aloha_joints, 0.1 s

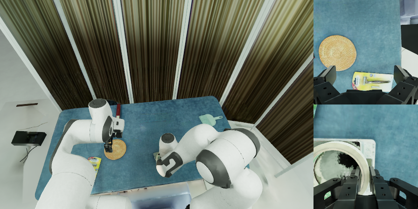R joints 8 3 24 -162 -5 164 65, 302 -57 44, -2 -2 -100, -96 -29 2, 12. L joints 0 -40 0 -154 0 112 46, 323 252 298, -3 0 -100, -100 1 3, 85. Camera -128 33 1139, 66 -3 -75, -4 -100 1
[0.000, -0.705, 0.006, -2.687, 0.008, 1.947, 0.799, 1.00, 0.133, 0.052, 0.414, -2.831, -0.093, 2.855, 1.132, 0.14]

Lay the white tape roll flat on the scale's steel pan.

[0.000, -0.705, 0.006, -2.687, 0.008, 1.947, 0.799, 1.00, 0.135, 0.082, 0.402, -2.801, -0.131, 2.873, 1.171, 0.00]
